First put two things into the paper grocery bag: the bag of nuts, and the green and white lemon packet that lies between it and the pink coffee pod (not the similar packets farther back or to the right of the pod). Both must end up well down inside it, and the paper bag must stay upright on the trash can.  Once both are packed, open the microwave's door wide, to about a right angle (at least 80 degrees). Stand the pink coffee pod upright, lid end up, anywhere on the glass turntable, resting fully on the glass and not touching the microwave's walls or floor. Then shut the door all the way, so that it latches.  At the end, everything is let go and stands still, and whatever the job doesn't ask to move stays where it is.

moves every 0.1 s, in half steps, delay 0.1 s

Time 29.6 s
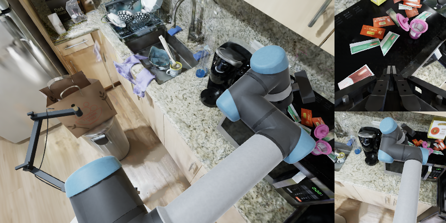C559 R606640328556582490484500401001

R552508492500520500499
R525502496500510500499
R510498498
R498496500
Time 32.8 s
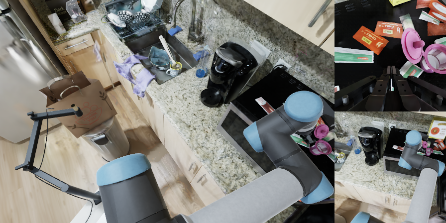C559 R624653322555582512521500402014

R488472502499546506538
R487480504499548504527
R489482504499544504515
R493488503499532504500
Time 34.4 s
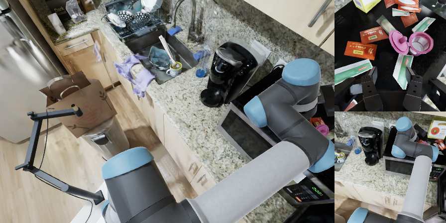C559 R621648322551585488477500403052

R506520477500528500500
R506520475500530500500
R506520475500530500500
R508522477500526500500
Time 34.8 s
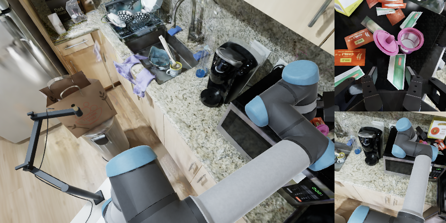C559 R622652318549585479460500408052

R507526481500520500500
R506524485500512500500
R505522491
R503514494500502502460
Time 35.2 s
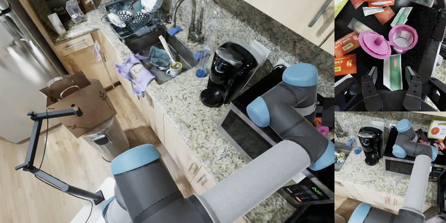C559 R623656316547585475452501412052

R503508496500500502460
R501504494500500500460
R501504494498500500463
R501506494498502500470
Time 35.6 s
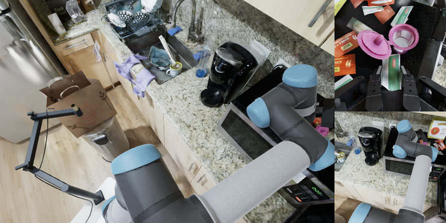C559 R624656316547585475452501412030

R501506496500502502470
R501506496500500502470
R500506498
R500506498
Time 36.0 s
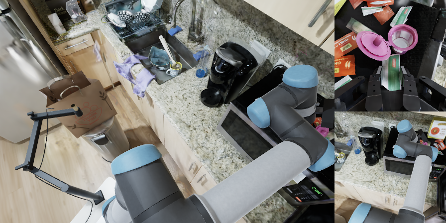C559 R624656315547585475452500412030

R498506498
R498506498
R498506498
R500506498
R500506498
R498506498
R498506498
R498506498
R500506498
R500506498
R500506498
R498506498
R498506498
R500504498
R500506498
R483488507
R467472515
R436444521500492500490
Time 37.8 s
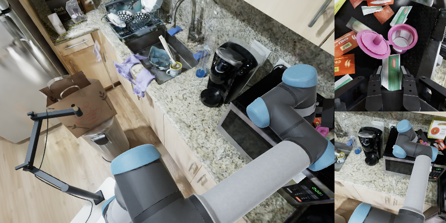C559 R621655317546585474452500412030

R416424518500486500490
R392418518500464500490
R384426517500448500490
R384442517502434500490
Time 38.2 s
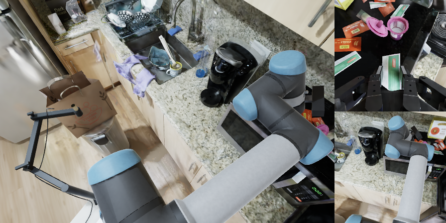C559 R604643320549586483470499405030

R392452518502434500490
R394460518502432500490
R394460520502432500490
R385460523502432500490
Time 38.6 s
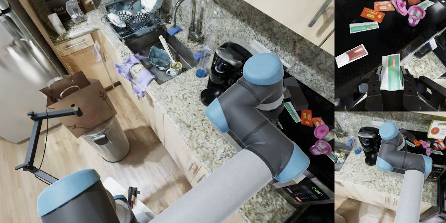C559 R584637323550587506513499401030

R378462528502432500490
R361464534500434498490
R352468540500436500490
R345474547500444500490
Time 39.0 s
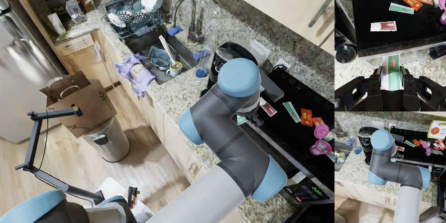C559 R560631329542587526553500415030

R345478551500450500490
R344482555500458500490
R344484555500460500490
R344486555500460500490
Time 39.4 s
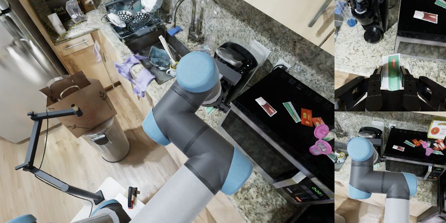C559 R532629340532588536575500434030

R344484553500460498490
R346484554500460500490
R346484554500460500490
R346488554500460500490
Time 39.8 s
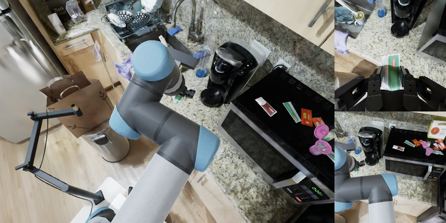C559 R504628350521588543589500455030

R347492552500462500490
R349498552500464502490
R349502552500464502490
R351510550498466502490
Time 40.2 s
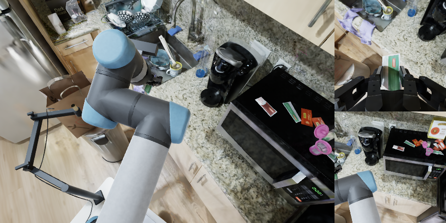C559 R476628360510589545597501477030

R351512550498468502490
R353516549500470502490
R353520549500470502490
R357526547500470502490
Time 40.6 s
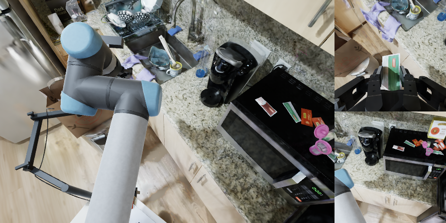C559 R449633369499590544600502497030

R357528549499472504490
R360532546499474504490
R360536546499476504490
R362540544497476504490
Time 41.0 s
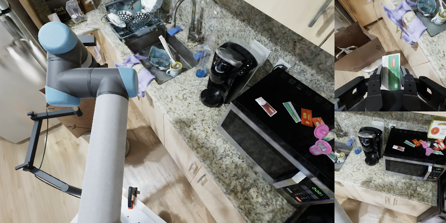C559 R423640377490590541599504514030

R362542544497476504490
R364542544497476504490
R364542544499478504490
R364542544499478504490
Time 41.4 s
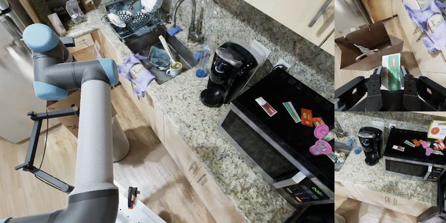C559 R398650385482591536596507529030

R362544544499478504490
R374552544495480503490
R386562544494486501490
R411574543492492497490
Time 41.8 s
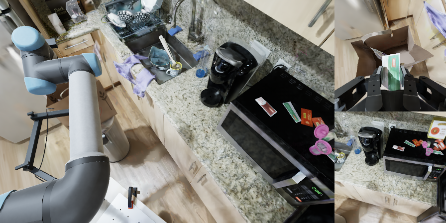C559 R375660393476592531591510540030

R423580543493498493490
R439584539493500493490
R444586534493500495490
R457588528494496497490
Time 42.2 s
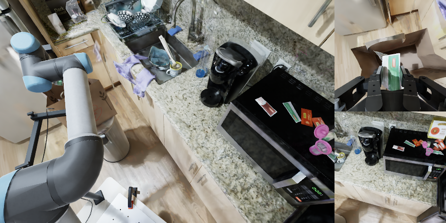C559 R363677400479595525591509540030

R464588525496496497490
R473586520496496499490
R476584515
R482576509495498503490
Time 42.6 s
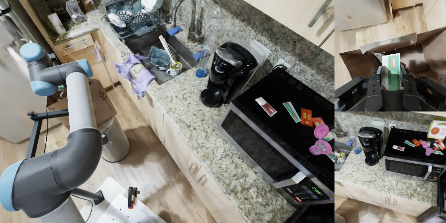C559 R358694404480596521590510542030

R485574504495500503490
R488568496491502505490
R491566493491504505490
R493552493491502505490
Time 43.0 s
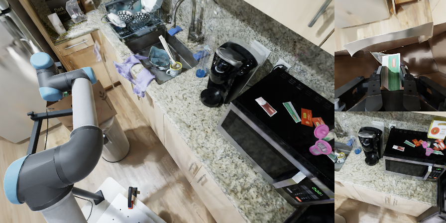C559 R356707403478596516590514540030

R497544495493502505490
R498524498495502503514
R500510500498502502513
R501498504502500500513
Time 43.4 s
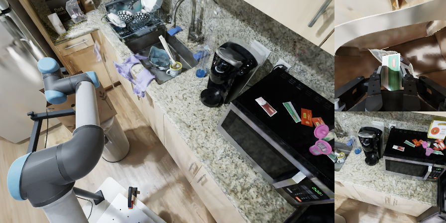C559 R355713402476596513591518539035

R501496504502500500508
R501496504
R500492502
R500496502
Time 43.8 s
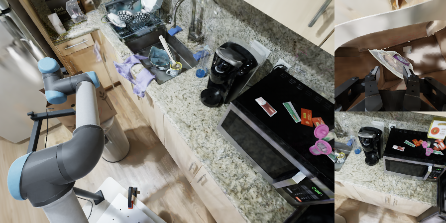C559 R355714402476596513591518539043

R500496502
R500496502
R500496502
R500496500
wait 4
R501474506505498497500
R502448510509496495500
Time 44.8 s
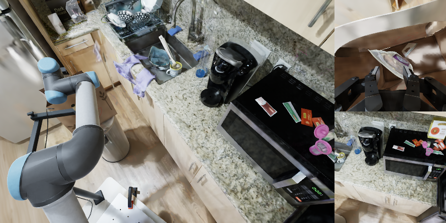C559 R355712403476596514591517539043

R506422511513496494500
R507412507513496494500
R512400498511498496500
R514396490509500497500
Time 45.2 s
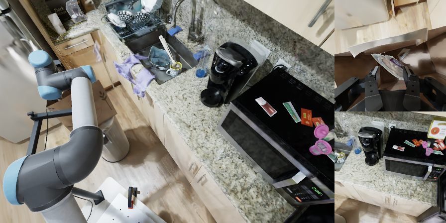C559 R357697405479595521590510542043

R526390478506502501500
R535388471506504501500
R555390456507504505500
R571398444509502507500
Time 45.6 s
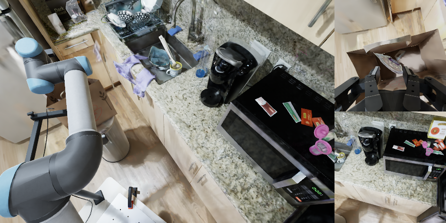C559 R363676400479594526591509540043

R594408437511502508500
R605414437513504506500
R620430439512512504500
R630438443510518501500
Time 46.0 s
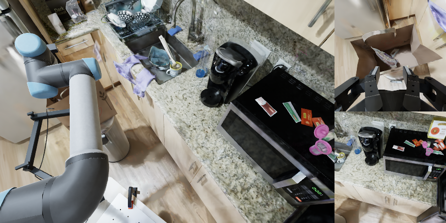C559 R382660389476591535592510538043

R640448446509524497500
R643452449509526495500
R645456449509526495500
R645454449507526497500
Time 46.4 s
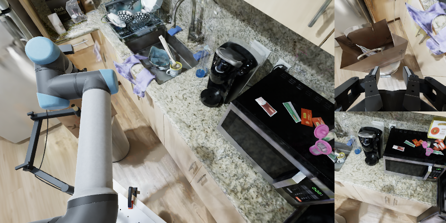C559 R408651379484589543597506524043

R646456447507526497500
R646460447507528495500
R646468443507528495500
R644470441507526495500
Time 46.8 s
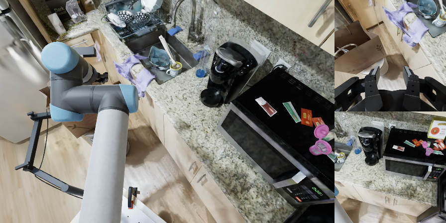C559 R435642370495587549600502507043

R645478437505526497522
R645482435505526497522
R646492431504528499521
R644496429505528497510
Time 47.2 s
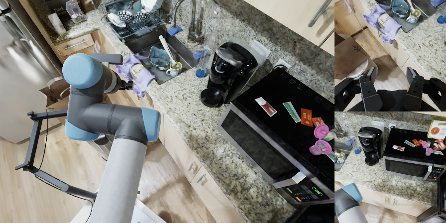C559 R462638358505585553599500490065

R643504426504528499500
R641506426504526499500
R639514422504526499500
R637518422502526498500
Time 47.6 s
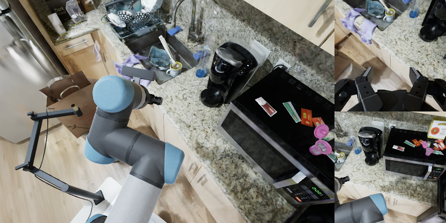C559 R488638344516583554596500472065

R638522420502526498500
R636524419502526498500
R636526417504526499500
R636526419504526499500
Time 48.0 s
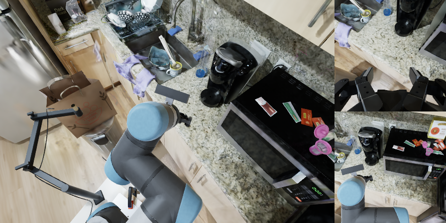C559 R514642329526581552590499456065

R636526419504526501500
R635526421502526500500
R635528421502524500500
R633530421502522498500
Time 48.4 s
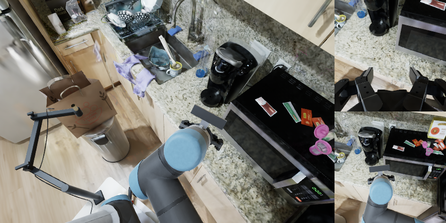C559 R539646314535580549581499442065

R633534423502520498500
R633534423502520498500
R633536425502518500500
R631538425504516501500
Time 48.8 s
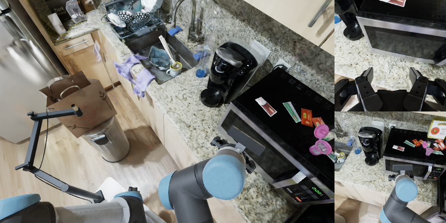C559 R564651300543578545573499432065

R628540428504514501500
R628540428502512498500
R626540430502512500500
R624540432502510500500
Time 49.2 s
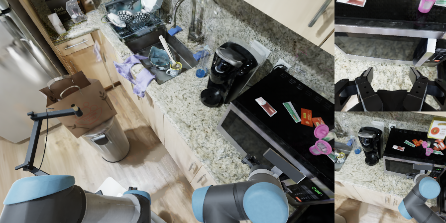C559 R587657286547577542567500426065

R606534441502510500500
R592530451500508498500
R566522465
R550518475500504500500
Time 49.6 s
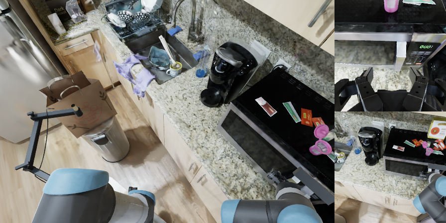C559 R605663277550577540563500422065

R524508487
R511504496
hold
hold
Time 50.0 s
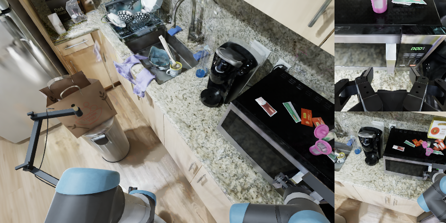C559 R607663275550577540562500422065

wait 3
R514524512
R529544525
R539564534502498500500
R541566537
R534558531
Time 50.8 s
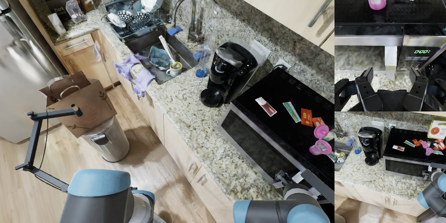C559 R614673280550576541563500422065

R525544524
R509520509500500500480
R500504502500500500480
R496496499498500500460
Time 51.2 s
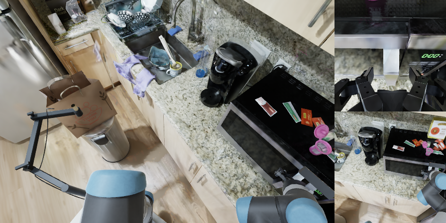C559 R617678282550576541563501422050

R498498500498500500460
R498500502500500500460
R498500502500498500469
R492500501500500500478
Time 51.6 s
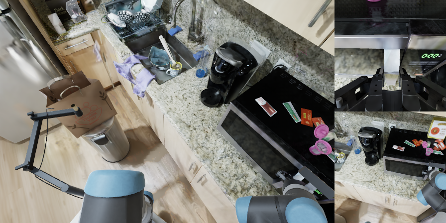C559 R616677282550577540563500422022

R495500503500500500478
R494500501500500500478
R495500503
R495500503
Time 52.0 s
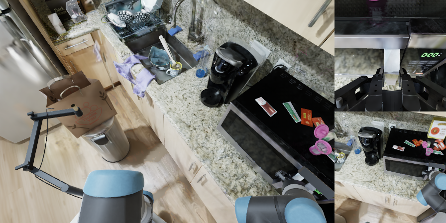C559 R616677282550576540563500422022

R495500503
R495500503
R484500496500504500490
R473500490500508500490
R457500479500514500490
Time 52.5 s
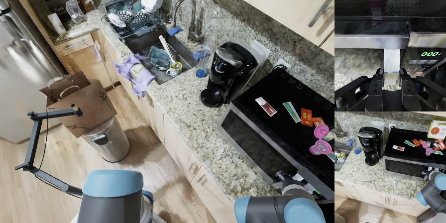C559 R614677281551576539561500420022

R447500474500518500490
R438500470500522500490
R433500472500522500490
R443500475500518500490
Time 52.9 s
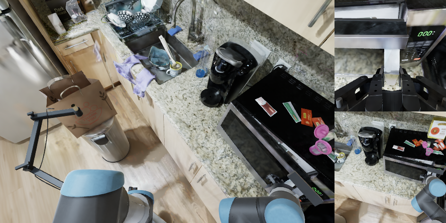C559 R604677276556577532550500413022

R456500481500514500490
R477500489500508500518
R491500495500504500518
R498500498500500500518
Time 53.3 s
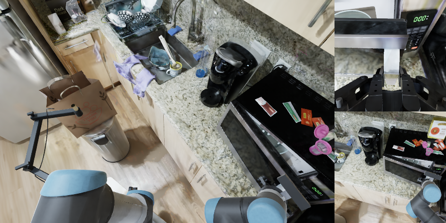C559 R599677274557577529545501411029

R498500498500500500511
hold
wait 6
R491476495
R481450491
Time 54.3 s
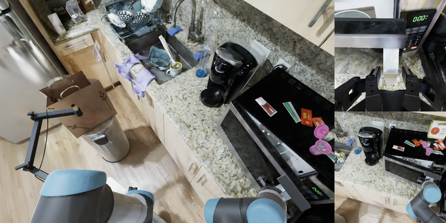C559 R598677274557577529545501411040

R486406500
R494380511
R523386548493498509460
R543408579487496520460
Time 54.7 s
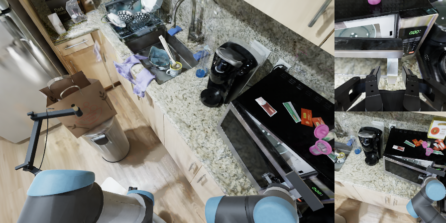C559 R597658275556578529545501411039

R568452601484494528461
R576478600486492528476
R566526573491494517490
R552552544497498508500
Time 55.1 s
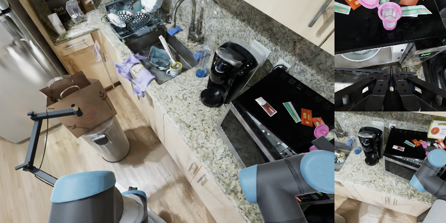C559 R610652293541588523549500413001

R518566513
R500562502
R479538493
R475514488
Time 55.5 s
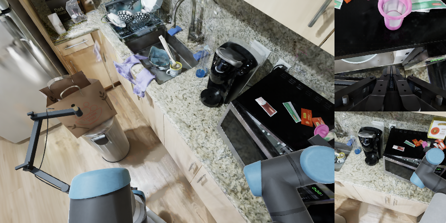C559 R611664293541589523548500412001

R461496480
R450498472
R426498465
R411498460
